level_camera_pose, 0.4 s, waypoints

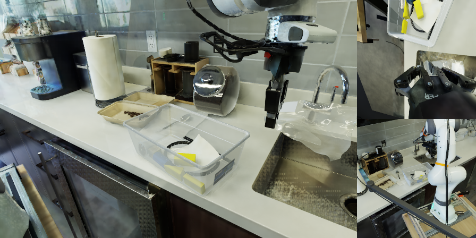R 202 245 448, -9 99 -13, 51 16 85, 24. Camera 419, -3 45 89, 100 6 0
R550561362491599487551516585024

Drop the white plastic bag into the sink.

R568586356488598486547518586000
